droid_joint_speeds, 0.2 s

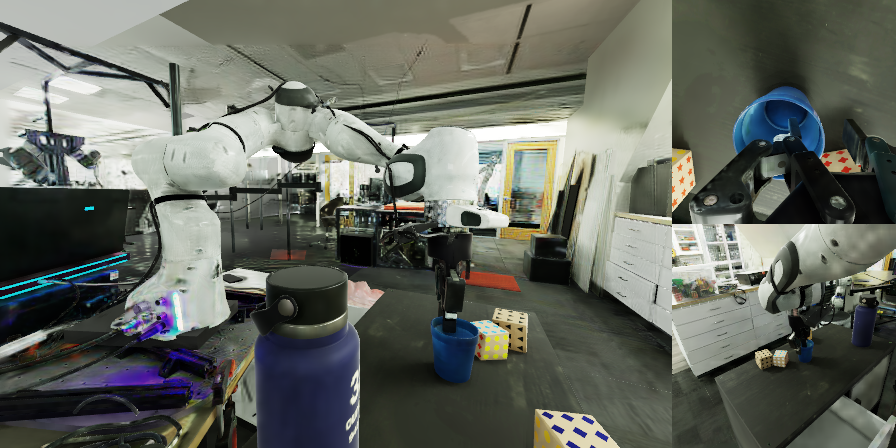R joints -108 -61 103 -129 70 122 -40, 509 -56 438, -2 -9 -100, 14 99 -9, 42. Camera 346 -535 669, -8 99 -11, 100 8 0

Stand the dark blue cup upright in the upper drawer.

[-0.01, -0.02, 0.02, 0.01, 0.02, 0.00, 0.00, 0.52]
